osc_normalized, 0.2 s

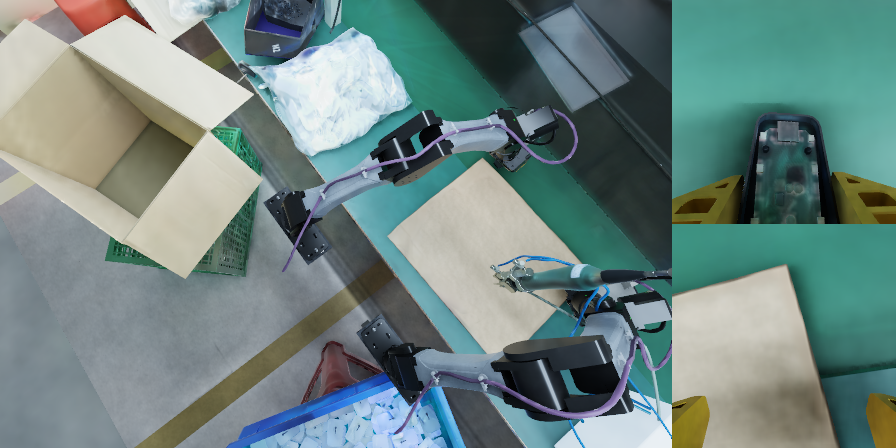R 467 -345 35, 49 4 -87, -17 -97 -15, 75. L 586 17 20, 47 -21 -85, -2 -97 23, 38. Camera -19 10 857, 12 16 -98, 80 -59 0

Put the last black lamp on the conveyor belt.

[-0.010, 0.002, -0.028, 0.000, 0.000, 0.000, -0.60, 0.007, 0.001, -0.003, -0.002, -0.004, 0.005, -0.28]
